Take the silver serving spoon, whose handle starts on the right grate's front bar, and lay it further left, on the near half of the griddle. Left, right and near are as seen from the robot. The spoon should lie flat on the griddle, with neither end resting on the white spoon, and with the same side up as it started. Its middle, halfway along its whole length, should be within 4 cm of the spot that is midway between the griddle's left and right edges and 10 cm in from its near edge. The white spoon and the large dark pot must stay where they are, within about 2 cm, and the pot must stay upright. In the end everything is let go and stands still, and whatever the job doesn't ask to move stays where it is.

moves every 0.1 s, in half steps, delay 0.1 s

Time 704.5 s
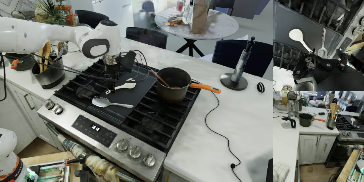C542 R471662438501600500486500401088e371576373

R491496495
R494502498
R497506497
R497508500
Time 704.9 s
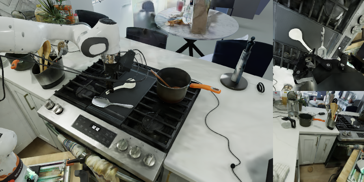C542 R470661437500600500486500401088e371575372

R500506500
R502502501
R503500503
R505500504
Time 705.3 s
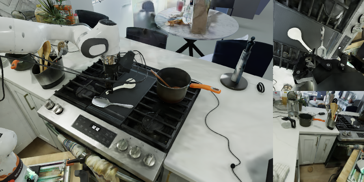C542 R470662437500600500486500401088e371575372

R505500504
R505500504
R505500504
R505500504
R503500503
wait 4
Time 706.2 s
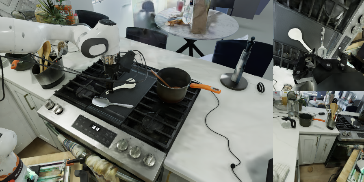C542 R470662437500600500486500401088e371575372

hold
hold
hold
hold
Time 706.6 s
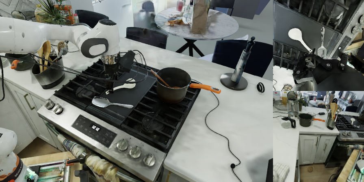C542 R470662437500600500486500401088e371575372

hold
hold
hold
hold
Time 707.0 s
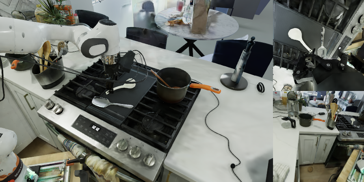C542 R470662437500600500486500401088e371575372

hold
hold
hold
hold
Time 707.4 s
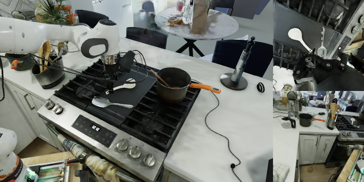C542 R470662437500600500486500401088e371575372

done
